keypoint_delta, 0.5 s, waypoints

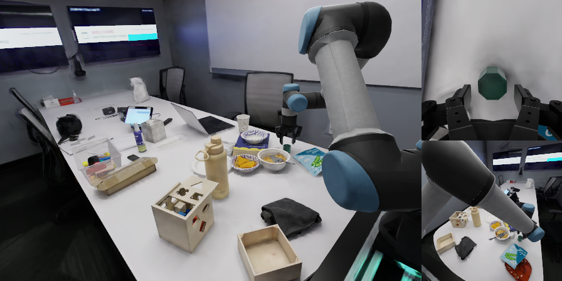R 371 522 1038, 0 100 0, 100 0 -5, 50. Camera 589, -4 42 91, 100 9 0

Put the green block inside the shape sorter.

R500536502495499500504499499
